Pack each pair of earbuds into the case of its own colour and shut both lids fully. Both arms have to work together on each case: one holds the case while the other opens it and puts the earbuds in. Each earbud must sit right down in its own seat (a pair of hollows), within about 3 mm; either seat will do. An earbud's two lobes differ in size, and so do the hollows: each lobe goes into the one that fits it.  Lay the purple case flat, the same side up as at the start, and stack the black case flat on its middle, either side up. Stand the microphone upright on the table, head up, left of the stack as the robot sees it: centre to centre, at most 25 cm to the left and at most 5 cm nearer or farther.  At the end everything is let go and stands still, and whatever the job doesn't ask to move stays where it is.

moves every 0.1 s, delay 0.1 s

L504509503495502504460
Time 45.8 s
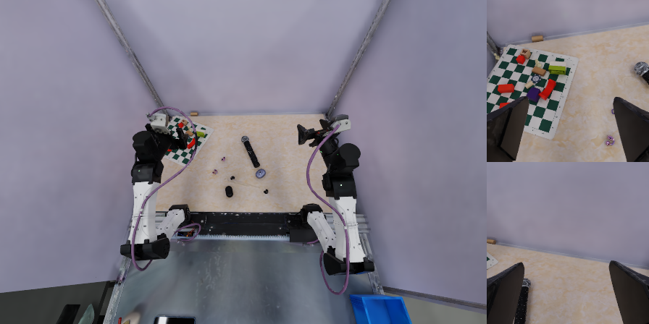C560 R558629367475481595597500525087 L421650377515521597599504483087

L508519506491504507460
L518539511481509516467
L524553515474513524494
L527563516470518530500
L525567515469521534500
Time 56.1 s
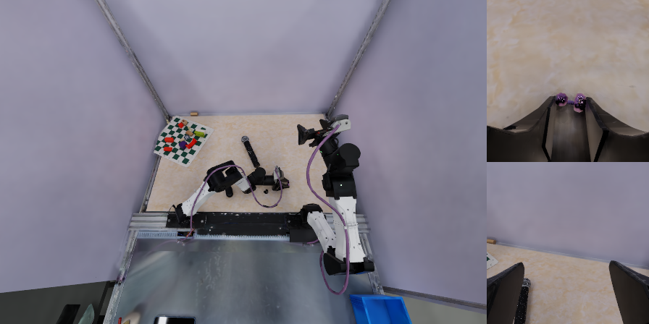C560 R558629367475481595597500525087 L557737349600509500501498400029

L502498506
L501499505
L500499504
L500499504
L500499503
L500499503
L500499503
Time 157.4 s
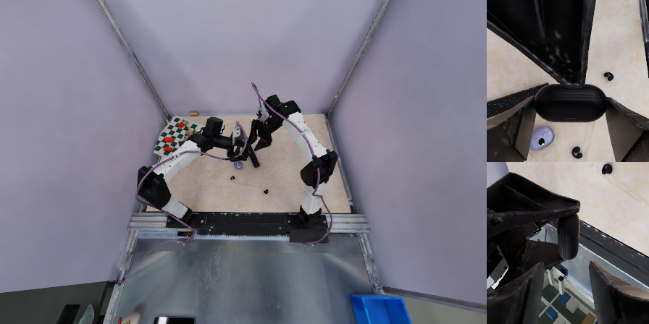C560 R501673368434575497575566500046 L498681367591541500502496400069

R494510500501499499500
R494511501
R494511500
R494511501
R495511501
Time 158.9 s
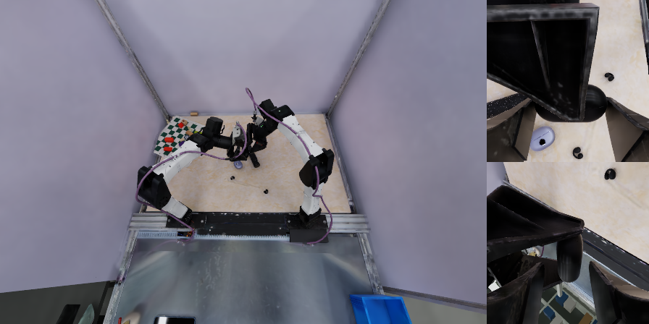C560 R497678368435576496576565501046 L498680368592540500502496400069

hold
R500498500
R500498500
R500497500
R500497499
R500498499
R500497499
R500498499
R500497499
R501496499
R501497500
R501497500
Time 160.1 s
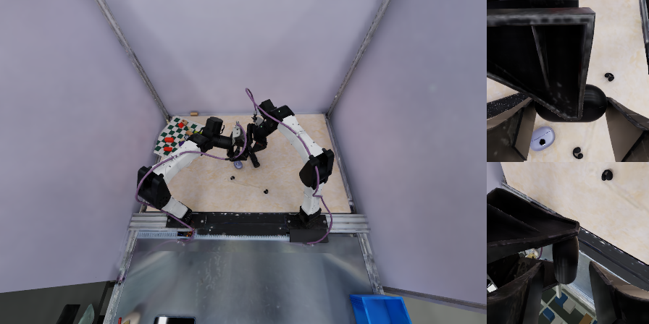C560 R497678368435576497576565501046 L498680368592540500502496400069

R501498500500500500472
R501498500500500500472
R501498500500500500479
R501498500501500500495
R501498500500500500495
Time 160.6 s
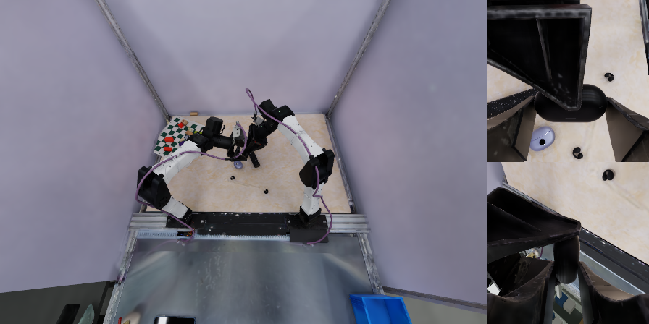C560 R497678368435576497576565501023 L498680367592540500502496400069

R501498500500500500495
R501498500500500500505
hold
L499502500
L499503500
L500502500
L500502499
L500502499
L499502500
L499502500
L500502500
L500502500
L500502500
L500502500
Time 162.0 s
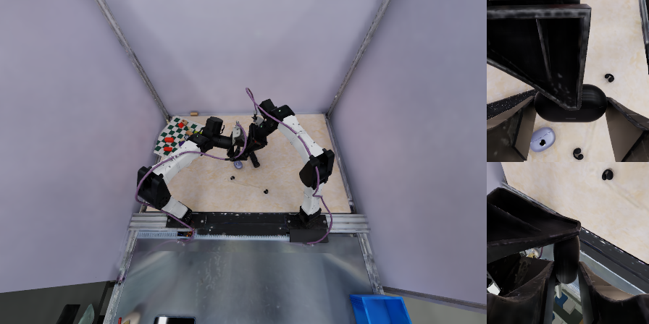C560 R497677368435576497576565501023 L498680367592540500502497400069

R500500500500499504500 L499502500500500498490
R500499500500499509500 L499501500500500495490
R500499499500499514500 L499501500500500492490
R500496499500499519500 L499499500500501488490
R500491501501499523500 L498494502501500485490
R499488503502499526500 L497491504502500484490
R499488503502499528500 L496490504502499483490
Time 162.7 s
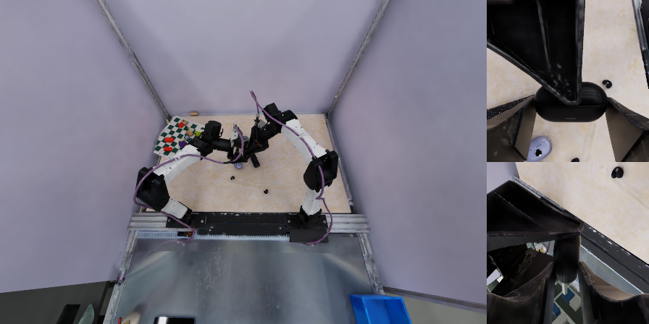C560 R498680367426567495567574500023 L499682366595531499500496400069

R499489503502500529500 L496490504502499482490
R499488504501500529500 L496489504502499481490
R499487504501500530500 L496488505502499481490
R499485506502500531500 L496485506503499481490
R500485506502499531500 L496485506503499481490
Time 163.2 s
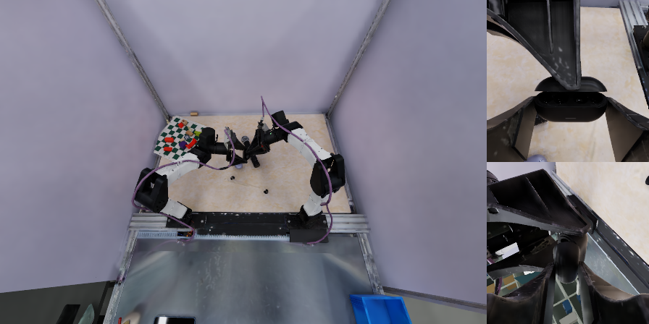C560 R499680367410544496544590498023 L498683366599513499500494400069

R501486506502499529500 L497485507504499481490
R501487507502499528500 L498486507504499481490
R501488505503499527500 L498486506504499481490
R501486504503499526500 L498484504505499482490
R500485502504499524500 L497483502506499483490
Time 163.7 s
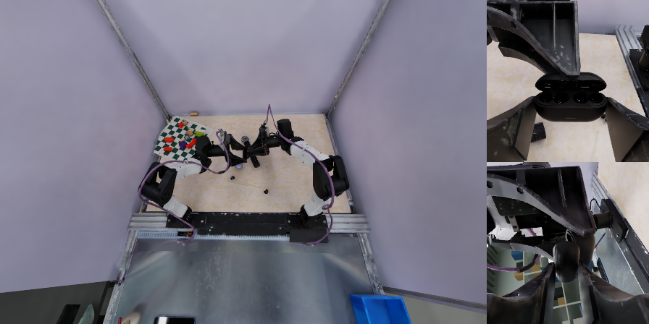C560 R499680368401516497516599495023 L497683367600494500500493400069

R500487501504498524500 L497485501505499484490
R500493500502498519500 L498491500503499489490
R501497499501499514500 L499495498502500493490
R502498497501500510500 L500496497501500496490
R502497497501501507500 L500496498502500497490
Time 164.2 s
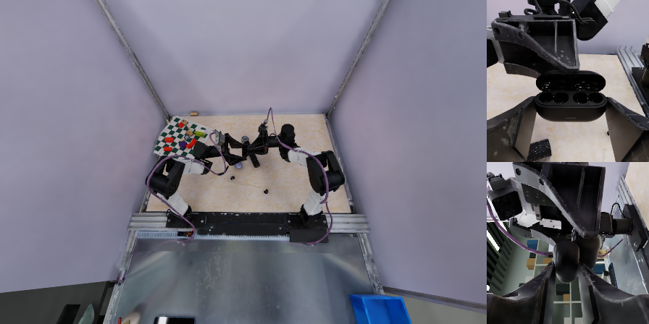C560 R498676369400498496498600498023 L496679368598481501500496400069

R502500498500501504500 L500498499
R501504500
R501507501498501501500 L500504501
R500508502497502501500 L500506501
R500508502497502501500 L500506501
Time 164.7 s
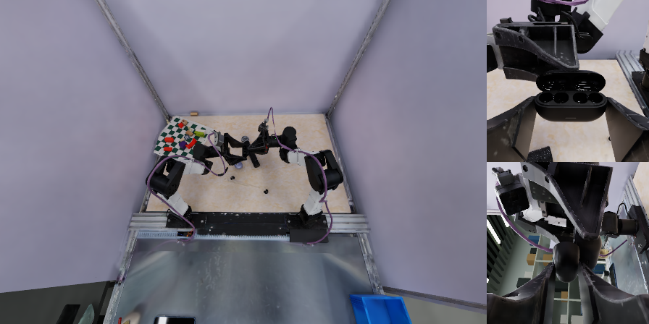C560 R499674368400494494494600501023 L497677367598478500500499400069

R500506502 L500503501
R500502502
R500500502 L499498502
R500500502 L499498502
R500500502 L499498502
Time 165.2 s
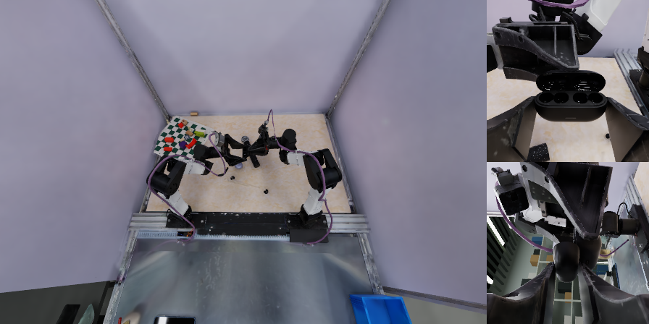C560 R499676368400493495493600499023 L497679367598479500499497400069

R500500502 L499498502
R500500502500501500524 L499498502
R500500502500501500524 L500498502
R500500502500501500520 L500498502
L499497501
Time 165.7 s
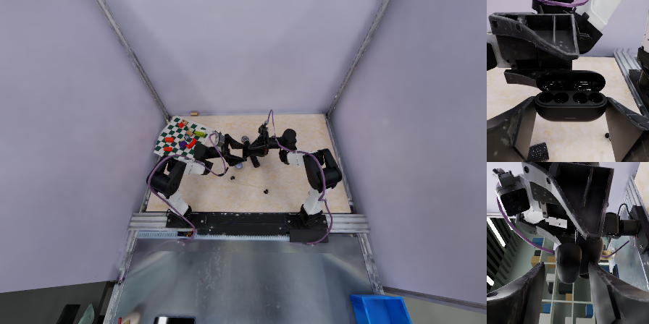C560 R499676368400493496493600498046 L497679367598479500499496400069

L499496501
L499496501
L500496501
R506501500 L500496501
R513501501 L500497500
R522503501 L491494506501497499490
R528505498499500500500 L482493512501494499490
R516510494495503499493 L461487524501487499490
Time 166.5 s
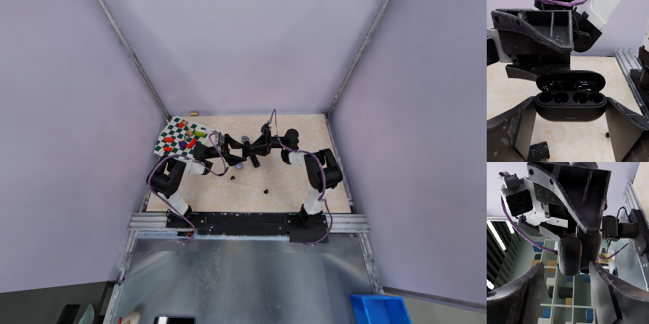C560 R503676370400493499493600499047 L496680368598479501501496400069

R503515491492506498493 L446482531501482500490
R488521490490508494494 L434479535501479500490
R480521492491512491500 L430480536499479500490
R475523493494512486500 L431486536497479500490
R475530494494512482500 L432490537495480500490
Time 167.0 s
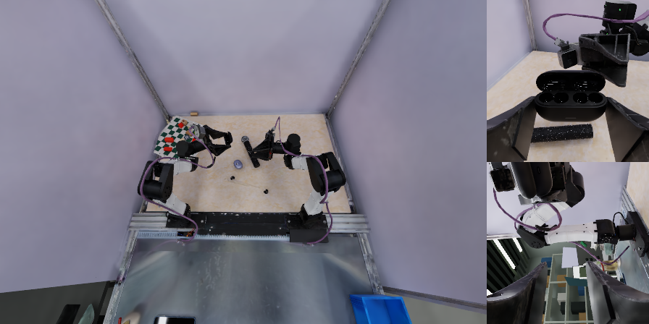C560 R503683368400498509497599487040 L472672384593477528529502404069

R478540496494511477500 L435487536495481500490
R480546495494509473500 L436481536497482499490
R480547494496506469500 L450480528498486499490
R480543494499503467500 L462484521498489499490
R481536494502499465500 L482491511497495499490
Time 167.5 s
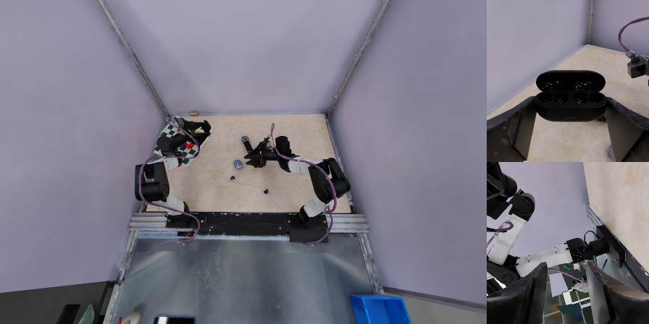C560 R495698367406527520523595477040 L446668399582478553555500416069

R483534492503496463500 L493494505497498499490
R485536491502492460500 L499494502
R486542489501489458500 L500494501
R489547487500485455500 L500492501
R492547484500482453500 L501491501
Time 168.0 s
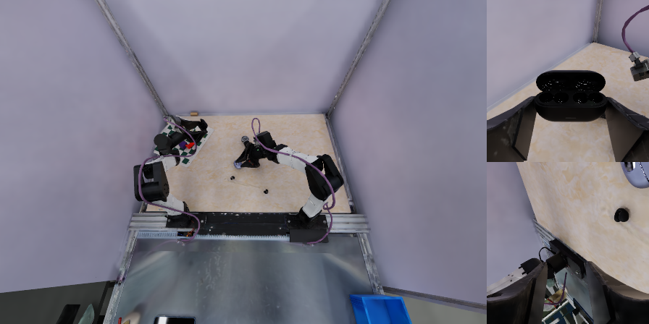C560 R485707367424563517561578484040 L443668401580480557557497418069

R494542483501479453500 L501492500
R497538482502476454500 L501494499
R501535481501475456500 L501496499
R505532481500474458500
R508528482499475461500
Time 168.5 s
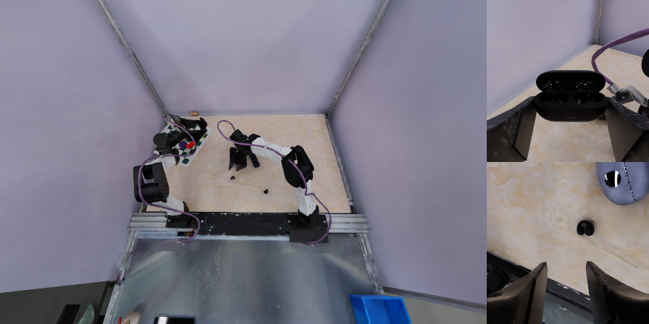C560 R476721365461592506592539506040 L443666401580479557558498418069

R510523482498475464500
R510520484498479469500
R510517486497482474500
R510514488497487481500
R510510490496492487500
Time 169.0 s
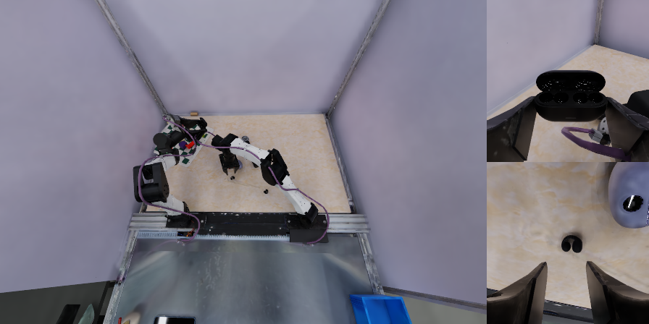C560 R473731364492600502595507530040 L443666401580479557558498418069

R510504490496495491500
R508499491497497494500
R505497491498497496500
R504498491498498497500
R503498491498498497500
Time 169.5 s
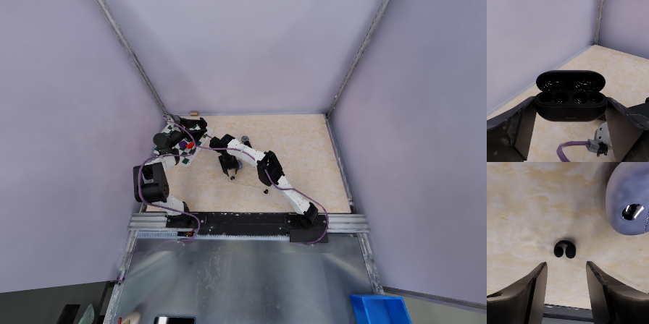C560 R474733364499600501594501533040 L443666401580479557558498418069

R503498491498498497500
R502498492498498498500
R500499494
R500500497
hold
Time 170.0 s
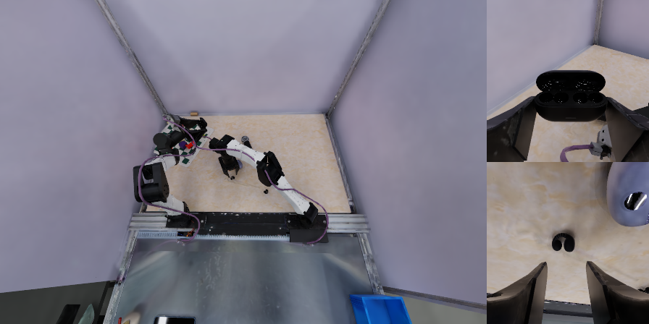C560 R475732362501600499594499535040 L443666401580479557558497418069

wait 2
R498505499
R498510498500499500500
R497514498
R499517496
R498518497
R498518497499499500500
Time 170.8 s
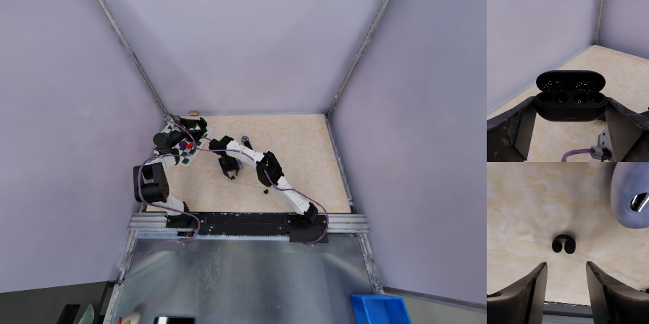C560 R475734361502600499593499536040 L443666401580479557558497418069

R498514499
R498514499
R499515498
R499513498
R499511498
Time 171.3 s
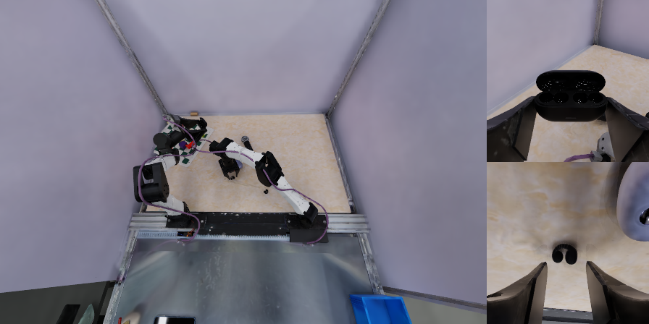C560 R475738361502600499593499536040 L443666401580479557558497418069

R499508498
R499507498
R500507498
R500506498
R500504498
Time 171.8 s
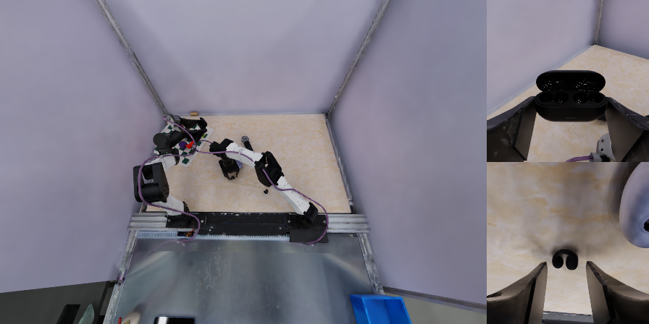C560 R475739361502600499593499537040 L443666401580479557558497418069

R499502499
hold
hold
hold
hold
R500499500501499500481
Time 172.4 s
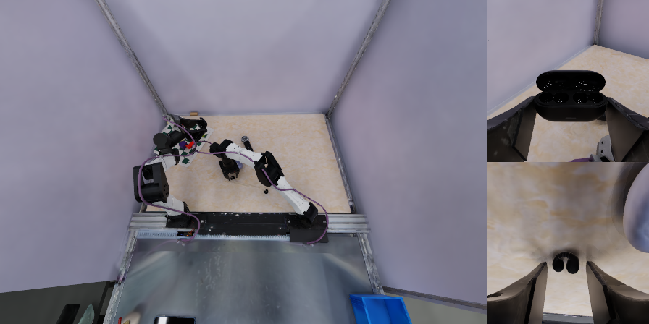C560 R475740361502600498593499537040 L443666401580479557558497418069

R500499500501500500481
R500499500501500500486
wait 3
R500490500500500500506
R500480500
R509462501501508499500
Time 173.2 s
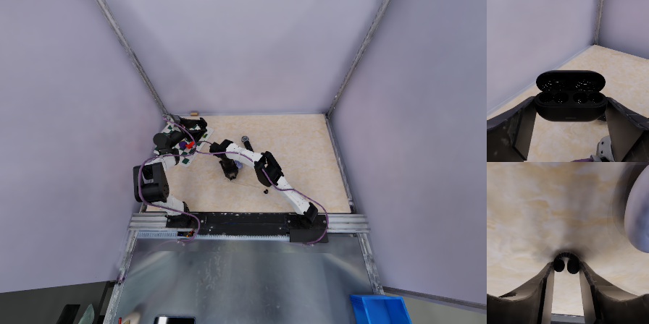C560 R475740361502600498593499537026 L443666401580479557558497418069

R516446504502517499500
R534438505503532498500 L508506497500501499490
R546427508505545498500 L516512493499501498490
R557422512508555498500 L535527484498500496490
R560425517509561498500 L549543476496500495490
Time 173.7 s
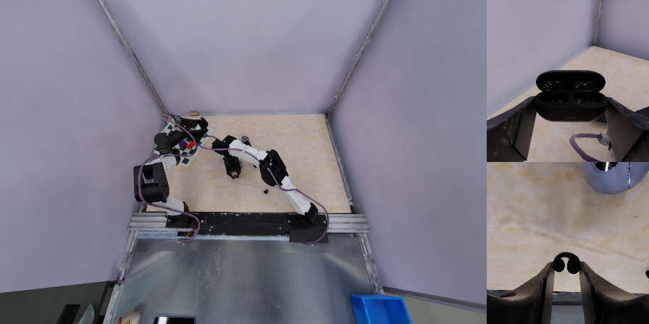C560 R482728359505600497599496514026 L446667400580478556557497418069

R561436515509563496500 L558552470495499497490
R560445511508563495500 L557548470498497500490
R560451508507562495500 L554545473500494503490
R561452507508561495500 L552547475501492505490
R551464506507550496500 L551551476501492508490
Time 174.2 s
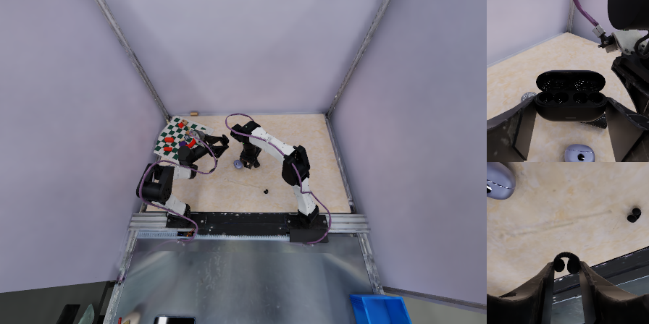C560 R501707363508600502585494447026 L471686387583483553551485416069

R540477505506538496500 L549556478500492511490
R528489503504526496500 L548557478501492514490
R521496503502518497500 L547554479502492515490
R517494504502513498500 L548545478504493515490
R514490505503509499500 L548536479505494513490
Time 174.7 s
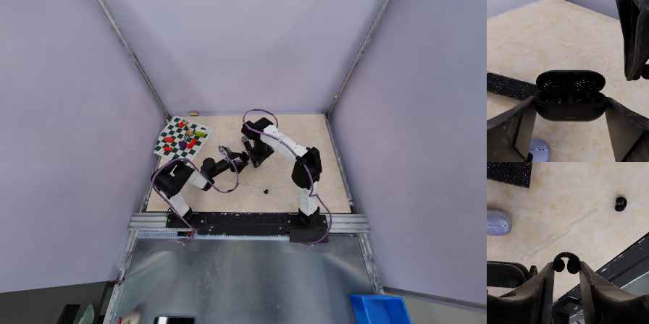C560 R512704363514599501559493419026 L498711372584501554554488416069

R512489505504507500500 L549516482507494508490
R511490504504505500500 L550503484507494504490
R511493504504504500500 L538500488505494503490
R510495506504504500500 L527500492504494502490
R510494506504504500500 L511503499502495502490
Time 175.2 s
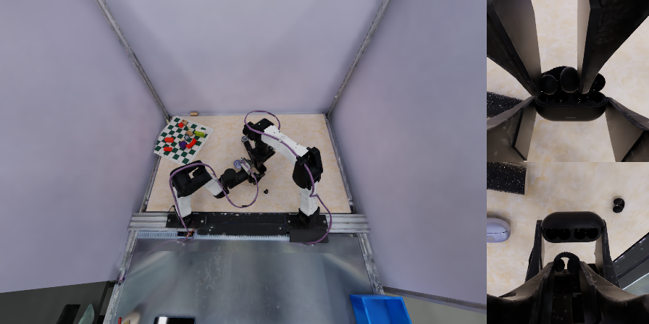C560 R512705363514599501557492418026 L517715362584503554555495416069

R509491507504504500500 L501504504502496502490
R509489507504504500500 L497504503502498502490
R509488507504504500500 L498502501
R510488506504504500500
R510488506504504500500
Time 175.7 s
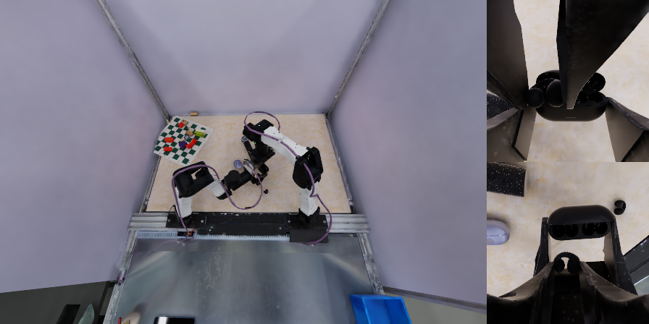C560 R513706363514599501557493418026 L519715363581504558559496419069

R509488505503503500500
R506491503502502500500
R503495500
R500498499 L500497500
L500498500
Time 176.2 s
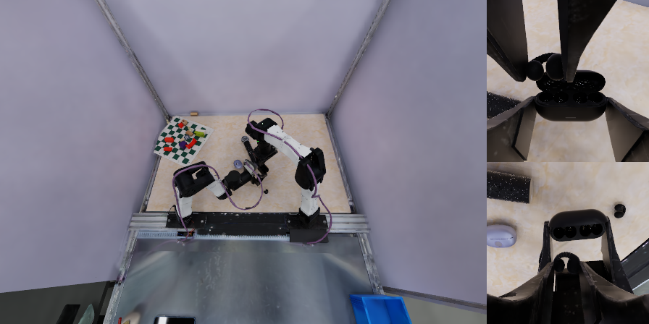C560 R515703365514599504554495416026 L519716363581505558559499419069

L500498500
hold
hold
hold
R499502500
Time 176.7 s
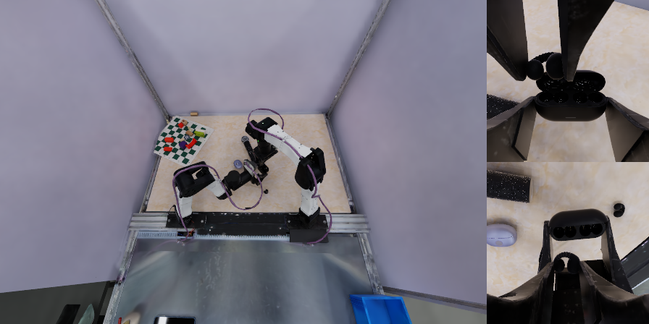C560 R515702365514599504554495416026 L519715363581503558558499419069

R499502500
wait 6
R500506501
R501510501
R502516502500501500500
R503521502
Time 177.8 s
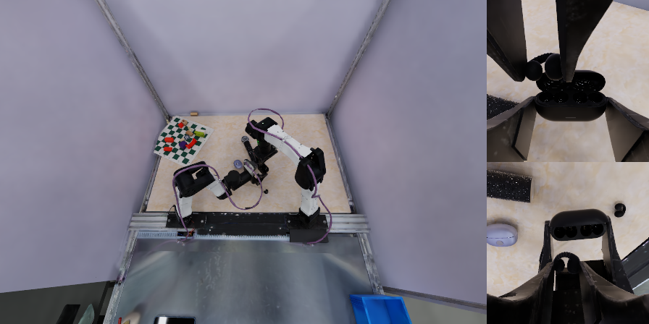C560 R515704365514599504554495416026 L519715363581503558558499419069

R504521502
R503515504
R503512504
R503511503
R504512502
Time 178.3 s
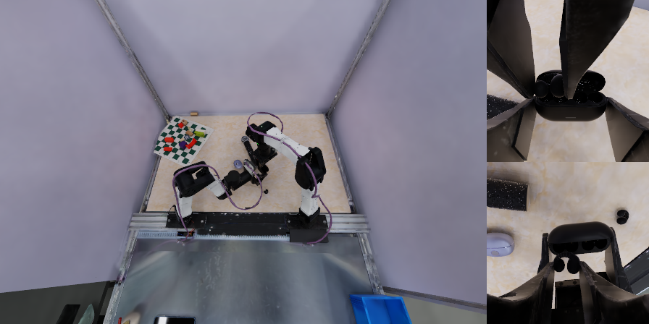C560 R515709365515599503553495415026 L519715363581503558558499419069

R504510502
R504508502
R503507502
R504506501
R504504501
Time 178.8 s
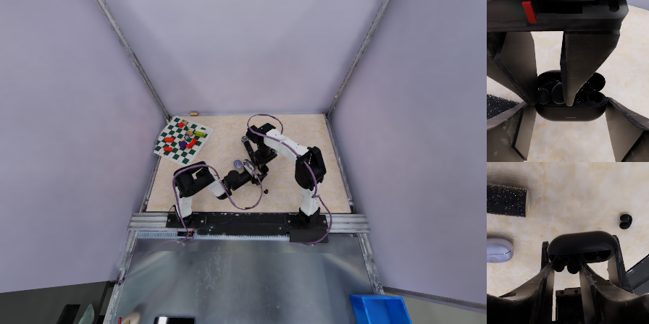C560 R516712365515599503553495415026 L519715363581503558558499419069

R504502501
R504502501
R503502500
R503502500
R503501500
